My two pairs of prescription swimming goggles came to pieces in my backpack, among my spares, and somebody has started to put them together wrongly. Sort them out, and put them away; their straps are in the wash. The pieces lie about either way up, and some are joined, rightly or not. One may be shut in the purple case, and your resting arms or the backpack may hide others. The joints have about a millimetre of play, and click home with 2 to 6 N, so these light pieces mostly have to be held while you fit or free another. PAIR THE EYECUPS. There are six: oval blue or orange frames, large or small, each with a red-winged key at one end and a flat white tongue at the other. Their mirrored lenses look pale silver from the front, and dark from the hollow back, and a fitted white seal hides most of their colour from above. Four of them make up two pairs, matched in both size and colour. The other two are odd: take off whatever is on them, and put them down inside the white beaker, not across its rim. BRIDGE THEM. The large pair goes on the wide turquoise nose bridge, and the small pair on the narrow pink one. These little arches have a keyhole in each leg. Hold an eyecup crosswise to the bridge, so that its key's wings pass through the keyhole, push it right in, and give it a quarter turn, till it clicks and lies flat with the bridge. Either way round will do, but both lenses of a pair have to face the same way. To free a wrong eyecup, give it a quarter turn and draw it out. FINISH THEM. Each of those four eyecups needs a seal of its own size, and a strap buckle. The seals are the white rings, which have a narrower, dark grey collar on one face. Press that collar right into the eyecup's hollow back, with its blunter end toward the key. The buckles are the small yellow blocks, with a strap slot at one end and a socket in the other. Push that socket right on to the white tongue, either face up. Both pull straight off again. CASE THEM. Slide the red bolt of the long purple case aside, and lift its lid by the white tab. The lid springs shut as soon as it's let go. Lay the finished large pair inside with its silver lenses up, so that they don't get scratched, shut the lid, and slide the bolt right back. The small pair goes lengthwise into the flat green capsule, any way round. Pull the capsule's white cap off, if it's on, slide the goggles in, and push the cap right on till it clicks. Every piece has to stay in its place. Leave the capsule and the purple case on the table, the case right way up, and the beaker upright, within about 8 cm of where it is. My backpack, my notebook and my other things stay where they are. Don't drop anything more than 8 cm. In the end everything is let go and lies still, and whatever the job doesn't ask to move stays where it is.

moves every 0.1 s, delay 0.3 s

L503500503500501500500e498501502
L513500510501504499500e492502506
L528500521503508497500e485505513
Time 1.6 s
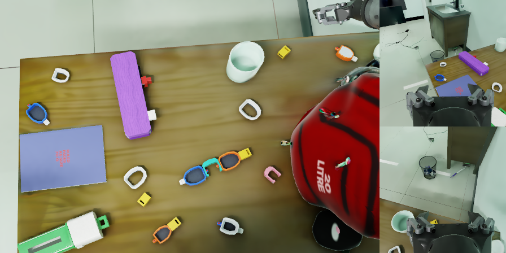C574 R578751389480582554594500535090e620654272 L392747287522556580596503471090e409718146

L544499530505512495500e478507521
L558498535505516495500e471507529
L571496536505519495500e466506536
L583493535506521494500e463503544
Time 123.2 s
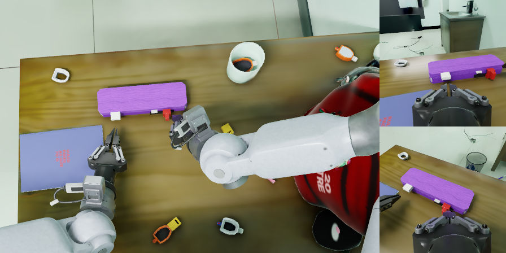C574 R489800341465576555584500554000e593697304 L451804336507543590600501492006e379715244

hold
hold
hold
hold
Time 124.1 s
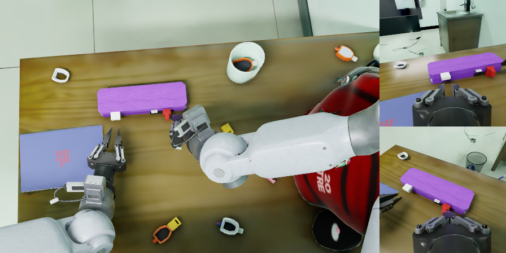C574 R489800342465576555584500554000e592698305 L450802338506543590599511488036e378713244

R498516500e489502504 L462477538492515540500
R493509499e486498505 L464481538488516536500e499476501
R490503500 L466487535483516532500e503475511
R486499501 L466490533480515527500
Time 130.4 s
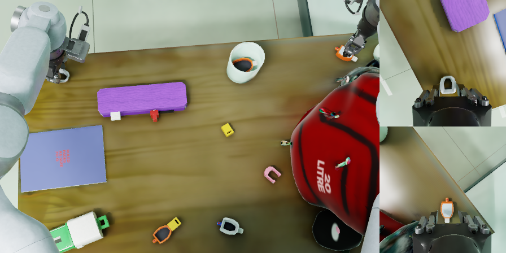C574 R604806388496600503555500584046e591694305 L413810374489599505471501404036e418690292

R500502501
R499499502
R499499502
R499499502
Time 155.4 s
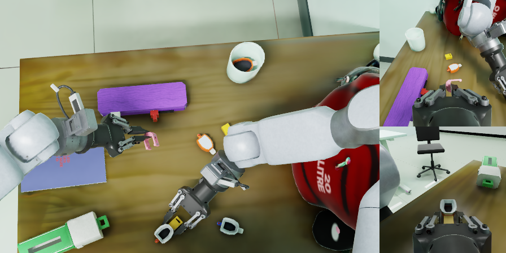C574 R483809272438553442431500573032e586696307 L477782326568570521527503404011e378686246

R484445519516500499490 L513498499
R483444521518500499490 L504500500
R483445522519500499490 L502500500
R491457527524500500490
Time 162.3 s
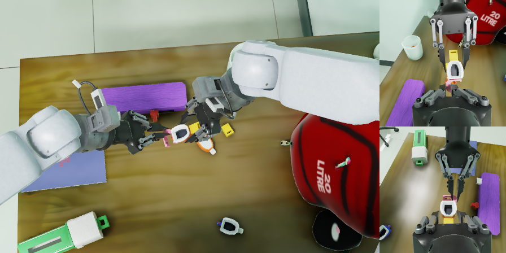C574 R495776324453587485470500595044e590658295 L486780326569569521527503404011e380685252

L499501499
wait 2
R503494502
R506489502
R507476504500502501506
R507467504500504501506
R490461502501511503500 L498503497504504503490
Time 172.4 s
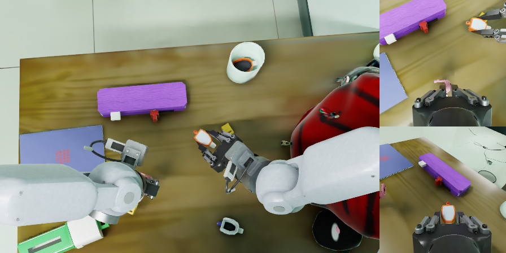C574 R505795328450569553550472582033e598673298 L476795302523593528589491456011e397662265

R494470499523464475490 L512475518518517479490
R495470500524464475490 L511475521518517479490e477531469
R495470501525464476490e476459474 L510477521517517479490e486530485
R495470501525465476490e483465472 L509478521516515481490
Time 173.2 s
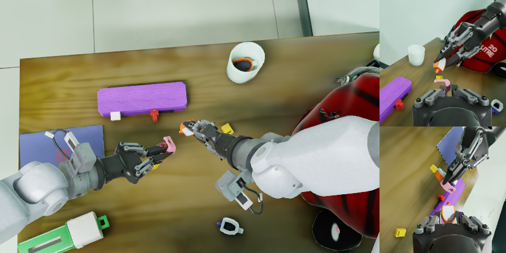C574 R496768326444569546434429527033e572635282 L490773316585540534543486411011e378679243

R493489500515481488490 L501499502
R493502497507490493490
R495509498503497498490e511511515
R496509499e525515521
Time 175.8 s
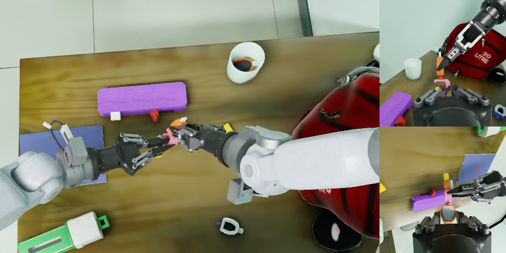C574 R490764324443570544418451471033e574633281 L490772318588535533539488409011e379681247

R499503499e512511508
R499502499e517512507
hold
hold
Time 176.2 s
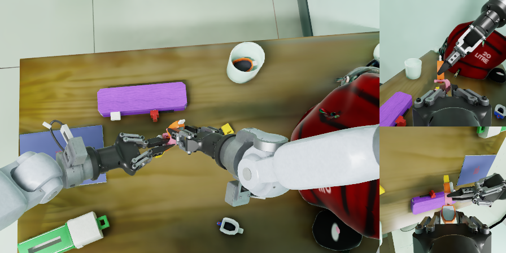C574 R489766323443570544418451471033e578637284 L490772318588535533539488409011e379681247

hold
hold
hold
hold
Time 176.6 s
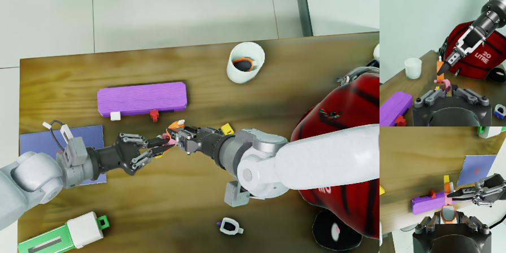C574 R489766323443570544418451472033e581639285 L490772318588535533539488409011e379681247

R500500500502495502490
R499500500505490503490
R500500500510480506490
R500500500514472509490e521519509
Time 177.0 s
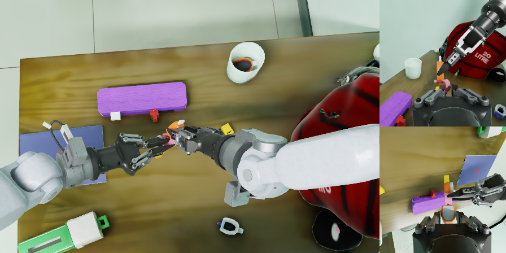C574 R489766323441568543419450468033e582641286 L490772318588535533539488409011e379681247

R500500499515468510490e523526512
R500500500516467510490
R500500500516467510490
R500500500516467511490
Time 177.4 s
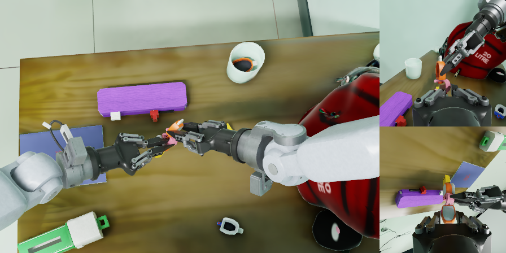C574 R489766323421554528444452433033e587647289 L489772318588535533539488409011e379681247

R500500500517466511490e512542519
R500500501517466511490e511546518
R499499502516469510490
R499499503515471509490 L499500502
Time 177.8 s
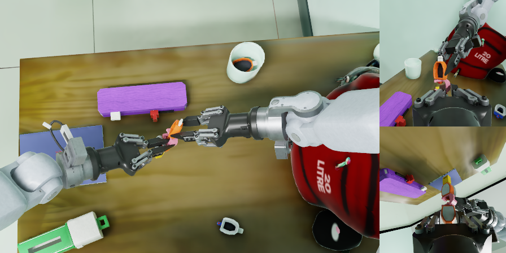C574 R489766321407537495492467406033e590659296 L490772318588535532538488409011e379681247

R499499503511480506490e501533510 L499500502
R499500504507488504490e509526504
R499499502502495502490
R499499502
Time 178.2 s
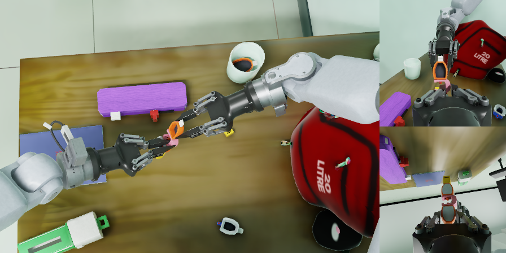C574 R490766321412530464533487407033e591673302 L490772318588535533539488409011e379681247

hold
hold
R500499500501500500514
R500499501501500500514
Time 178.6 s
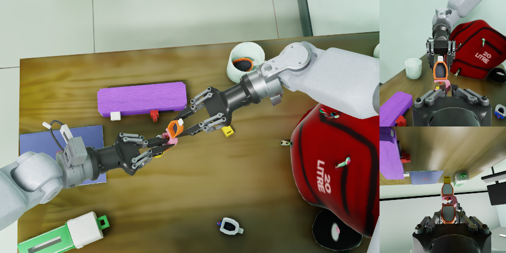C574 R490766321413529461537489408033e592678302 L489772318588535533539488409011e379681247

R500499500500500500512
hold
hold
hold
hold
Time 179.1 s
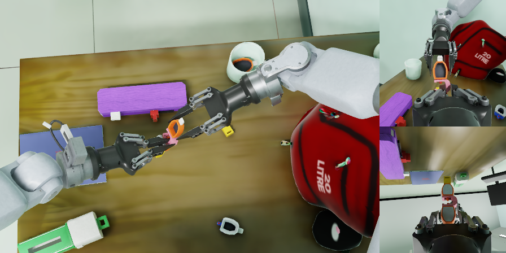C574 R490766321413529461538489408045e593678302 L490772318588535533539488409011e379681247

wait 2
R505497503
R510494505
R519488510499502499500e524502490
R524484513497504498500e530501487
R513486511487512493500
R500492505478517487500
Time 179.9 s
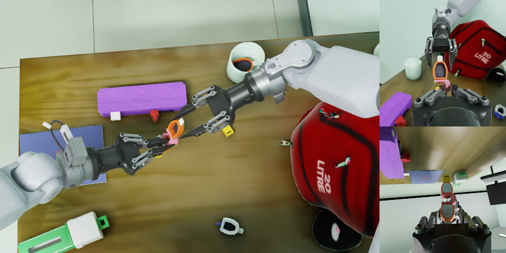C574 R494763323413530461537488408045e596677301 L490772318588535533539488409011e379681247

R492497498471521483500
R489500497468524481500
R489501494467525481487
R489501494467525482487
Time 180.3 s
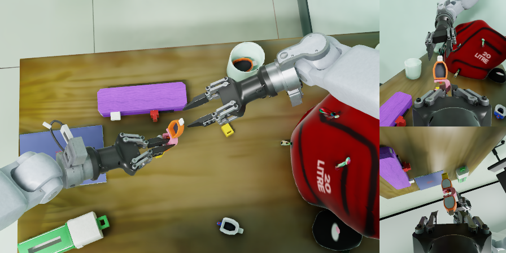C574 R495759328410536473509456410045e602671296 L490772318588535533539488409011e379681247

R496501494468527485491e492469488
R502500496469529487500e494470486
R509503495469531489500
R510502496470532491500
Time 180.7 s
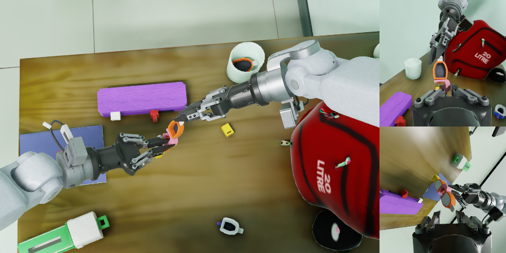C574 R491759328414549489463423447033e601659290 L490772318588535533539488409011e379681247

R512502495470533491500
R511501496471533491500
R511501496473535495500
R511502498475537498500
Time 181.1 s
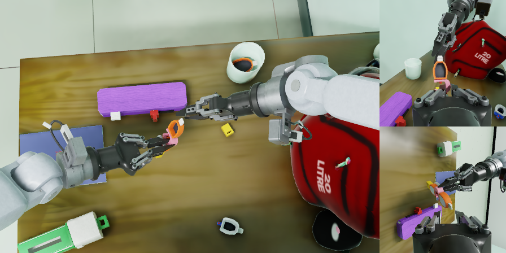C574 R495759329420560505440420510033e599648284 L490772318588535533539488409011e379681247

R512503495475537500500
R511502496476538501500
R511504496477539502500
R510506496479538503500
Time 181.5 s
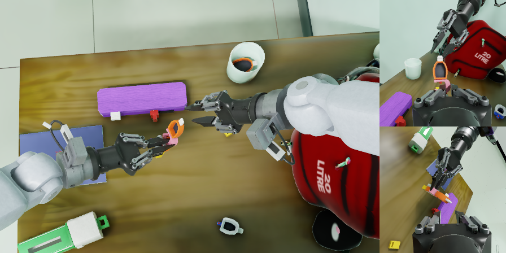C574 R500760330431569522460438568033e597640278 L490772318588535533539488409011e379681247

R515522497482536505500
R520536498485535507500
R526552495485535509500
R526557495487534510500
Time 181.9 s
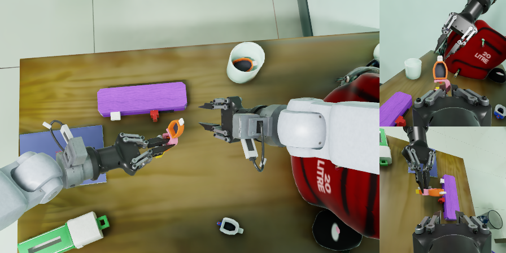C574 R506763332444574537512463592033e600642278 L490772318588535533539488409011e379681247

R528560495487535510500
R527559495487535510500
R524552496489531508500
R521545499491526507500
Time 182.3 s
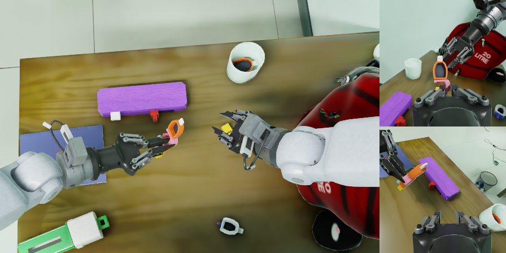C574 R518785332457576550562484577033e606658287 L490772318588535533539488409011e379681247

R510525500495514504500
R503509500498504501500
R499500501
hold
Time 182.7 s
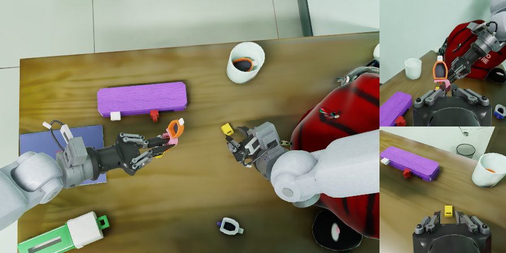C574 R527802331469579553586500551033e609673293 L490772318588535533539488409011e379681247

hold
R499506502
R498510504
R495515508
R493519510500499500500
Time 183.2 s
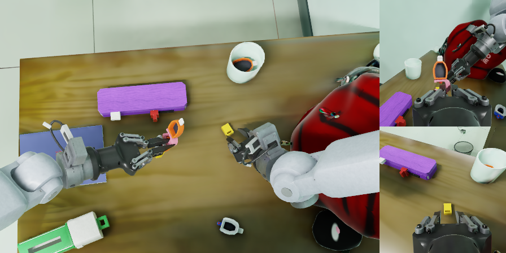C574 R526803331469579553586500551033e608676294 L490772318588535533539488409011e379681247

R494516509
R496512508
R497505505
R499502502
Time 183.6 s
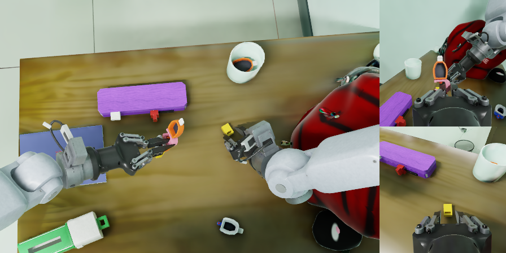C574 R524809334469579553586500551033e606680296 L490772318588535533539488409011e379681247

hold
hold
R499500500500500500467
R499500500500500500467
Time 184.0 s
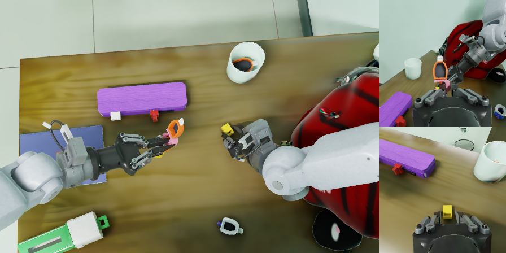C574 R524811335469579553586500551033e604681298 L490772318588535533539488409011e379681247

R499500500500500500478
R500500500500500500481
R500500500500500500481
R500500500500500500481
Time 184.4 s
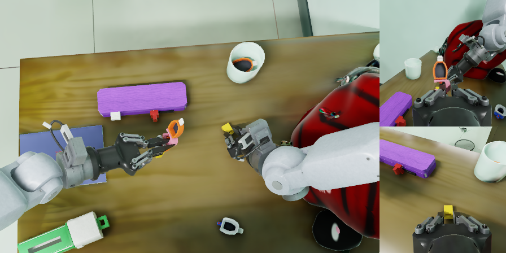C574 R524811335468579553586500551020e605681297 L490772318588535533539488409011e379680247

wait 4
R500493500 L500503500500501505490
R500486500 L500505500499502510490
R496471498500492498490 L500507500498505518490
R494461496499485495490 L499512500497507526490
R491456497497474491490 L501510501498508528490
R488457495496465488490 L501509500498507526490e526469525
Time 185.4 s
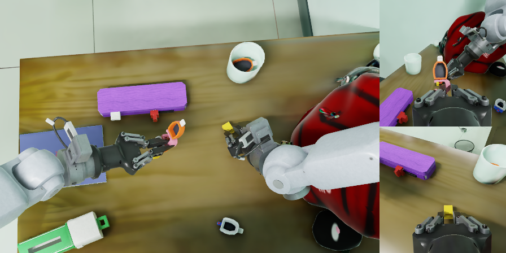C574 R523806335467580551583499555020e605675295 L489776318582549529538491408011e382675249

R490456500497462486490 L502505500499505518490e518483517
R491457500496462486490 L504501501500503510490
R491457501497462486490 L502500501500501504490
R489456502497462486490e453461493 L501499501
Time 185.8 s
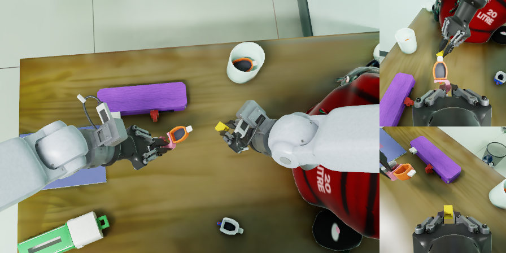C574 R518789330461588527547494588020e601657289 L488781318561577519531499405011e389664257

R487461502497465487490e451470496
R488466504498468488490
R487483502499479492490
R486496502500490496490
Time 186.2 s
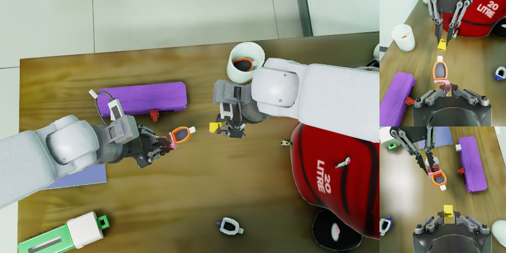C574 R513773328472596500491497600020e587643286 L488781318559579519530500405011e392663259

R489504498500496499490e501512510
R491505498e509514510
R494503497
R497501498
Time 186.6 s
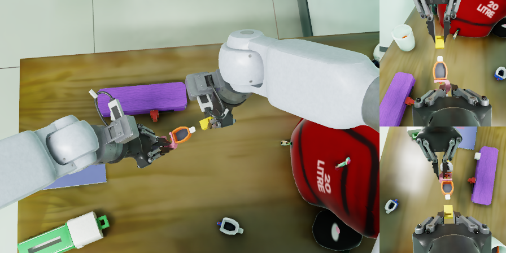C574 R508770328481598495471499596020e577640287 L488781318559579519530500405011e392663259

hold
Re504504503
Re504504502
hold
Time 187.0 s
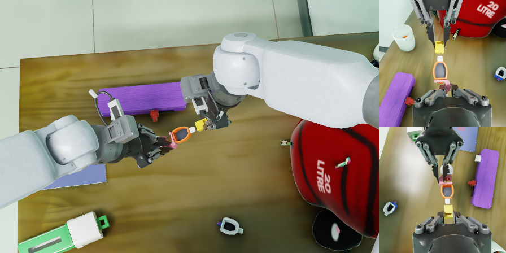C574 R506770327480598495471499596020e578643289 L488781318559579519530500405011e392663259

hold
hold
hold
hold
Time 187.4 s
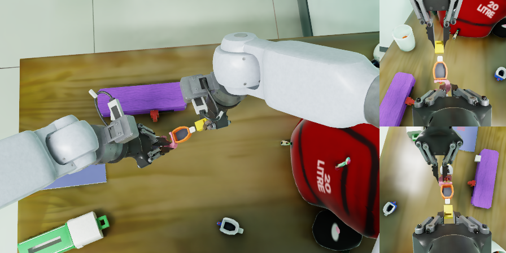C574 R506770327480598495471499596020e579644289 L488781318559579519530500405011e392663259

hold
R500501500
R499502500499500499490
R498503500
R497502501
R497502501
R496502501e501506505
R494502500e501507505
R493502500
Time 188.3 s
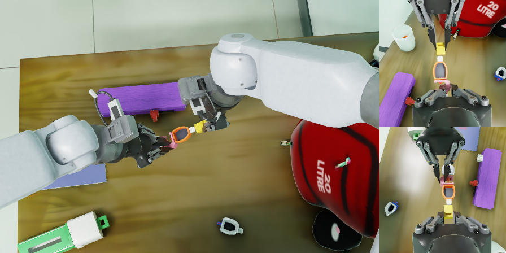C574 R505771327481598493470501596020e578645290 L488781318559579519530500405011e392663259

R492503500
R493504499
R494502499
R495501500
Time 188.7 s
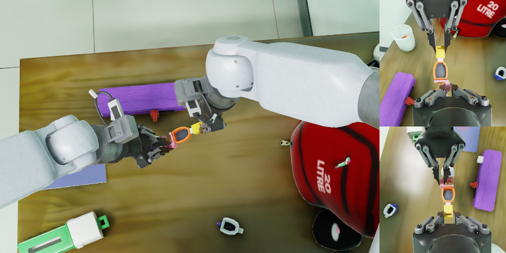C574 R503773326481598494471500596020e578646291 L488781318559579519530500405011e392663259

R496502500
R497501500
R497500500
R498500500
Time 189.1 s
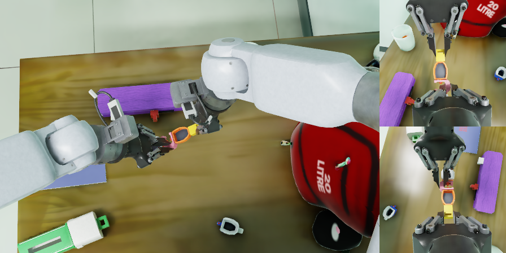C574 R502773326481598494471500596020e577647292 L488781318559579519530500405011e392663259

R498500500
R498500500
R498500500
R498500500
hold
hold
L502499500
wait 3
R499500500
R500499500
R501499500
hold
R501499500500499499514
R501499500500499499514
R501499500500500500512
R502499502 L494505498
R502500501 L495504498
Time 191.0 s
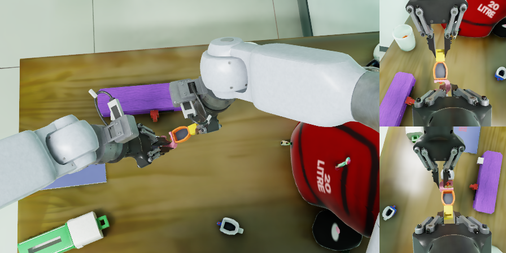C574 R501773326481598493470501595029e577647292 L490780318560578519530501405011e392663259

R502500501 L497502499
L498501500
L498501500
hold
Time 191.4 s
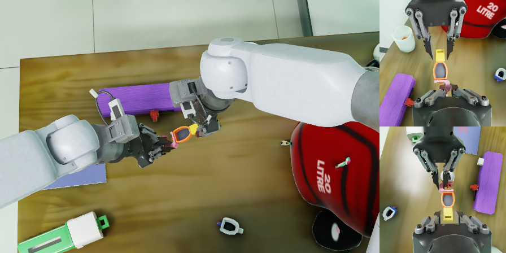C574 R502773326481598493470501596032e577647292 L489780318559578519530500405011e392663259

R501494500
R502488501
R502480501 L500508496499502504490
R502476501 L501515491498504509490
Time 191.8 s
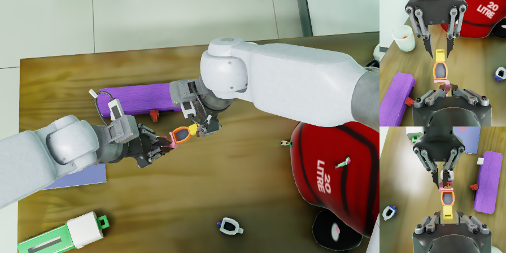C574 R502773326481598494470501596032e577646291 L488781318559579519530500405011e392662260

R500483502 L503529482497507517490
R499494501 L505540475496510524490
L507545469495512525490
L507545471495511524490e568503550
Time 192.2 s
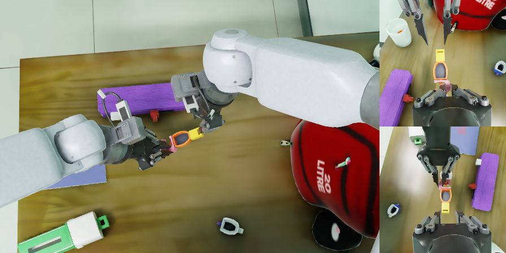C574 R503765326482598494471501596032e578643289 L487787315548587515526502403011e400660267

L505540480497507516490
L505532489498505509490
L500521495498502504490e528505515
L502512499e521498508
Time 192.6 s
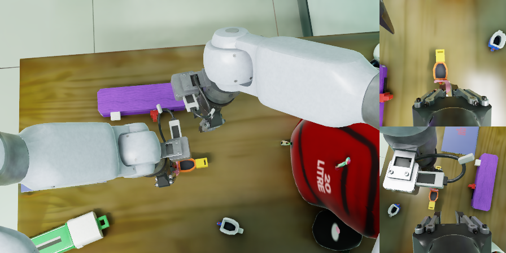C574 R503765326482598494471501596032e578642288 L490804304519598504511502401011e421659283

L498505502501500501514
L500502501501500500508
L501501499500500500506
hold
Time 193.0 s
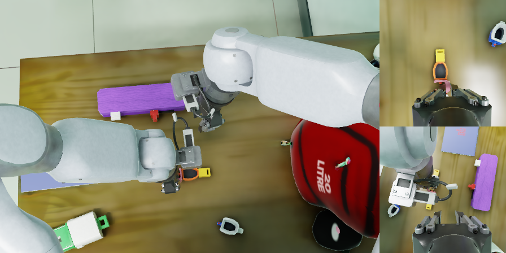C574 R503765326481598494471501596032e578642288 L489810303516599503509501400012e429661289

hold
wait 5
R503505492500502500516 L500493500500500500530
R506510485500505500516 L500486500500500500530
R514520467500509500511 L506479495499502494521
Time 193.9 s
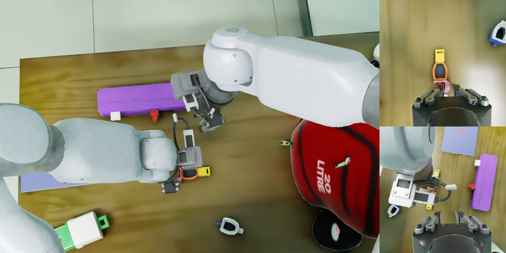C574 R503765326481598494471501596032e579643288 L490811303516599503509501400019e429660288

R519527455500513500500 L512476489499505488505
R523531444498514500500e514493489 L518485480498509480500e466501484
R524533442498514501500e506491489 L525495472496511473500e459519488
R528533444500515499500 L524502466494512471500
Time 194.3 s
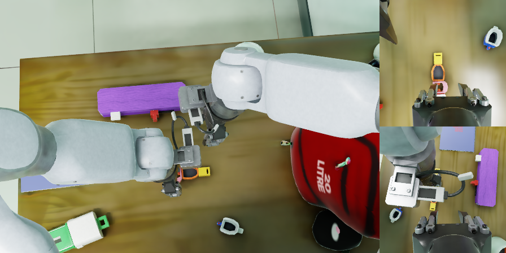C574 R507772317480598498485499599048e584643287 L492804301524597501506500400048e424659285

R527533442499515499500 L525504465495512471500
R525533440498515500500e502506505 L525504468495512471500
R525534441498515501500e497511510 L526504468495512470500e476559501
R526531446498513499500 L520504476496510475500e484555501
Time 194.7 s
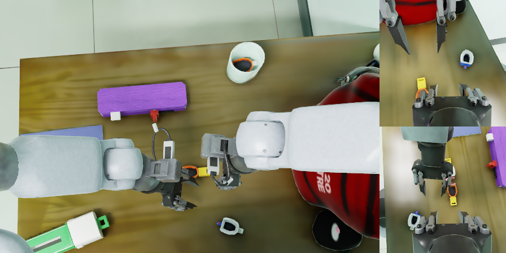C574 R517784297478597504508498600048e589643286 L505802289561579489485497401048e410669281

R523527449497512499500 L517504480496508480500
R514517466498508500500 L510502492499504490500
R508509479498504500500 L502504499
R504503493 L500499502e494505496
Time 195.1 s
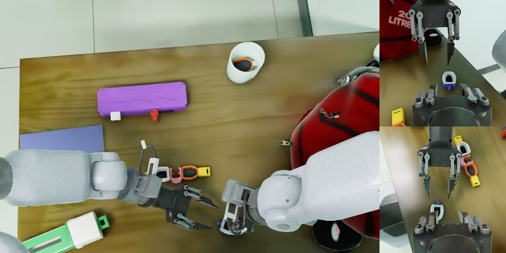C574 R525796278478597508529498596048e590649289 L515802277582550473469500405048e404686282

R503501496 Le494505496
R502501498
R501501498
R502501498
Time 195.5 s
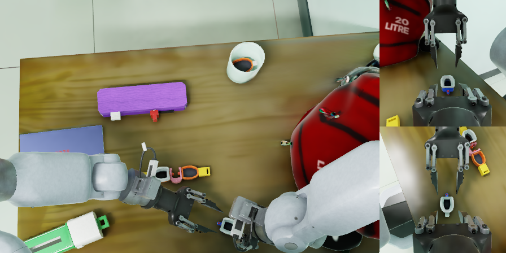C574 R527798274478597508532500595048e591653292 L515803277583549473468501405048e403691282

R501500498
hold
hold
hold
